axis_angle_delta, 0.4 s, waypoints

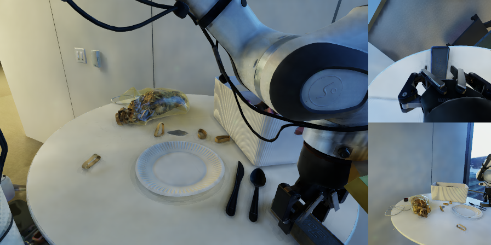R 269 -464 20, 0 0 -100, -67 74 0, 76. Camera -62 -355 346, 83 33 -44, 39 -92 4

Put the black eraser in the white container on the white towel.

position: -0.3 -0.3 -0.5; rotation: 0.14 0.87 -0.48 0.4; gripper: 7.6
